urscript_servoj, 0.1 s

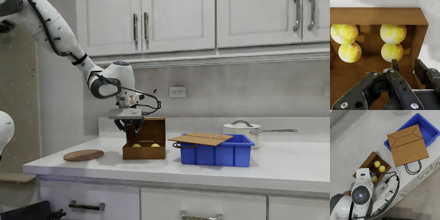R joints 35 -7 -23 -139 28 151 -64, 536 145 109, 28 35 -89, -78 63 0, 26. Camera 104 -696 267, 60 80 -5, 80 -60 -2
servoj([0.6106, -0.1181, -0.4075, -2.4295, 0.4894, 2.6277, -1.1125])
rq_move(179)

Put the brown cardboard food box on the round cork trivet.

servoj([0.5966, -0.1628, -0.3611, -2.4874, 0.3737, 2.6388, -0.9728])
rq_move(178)
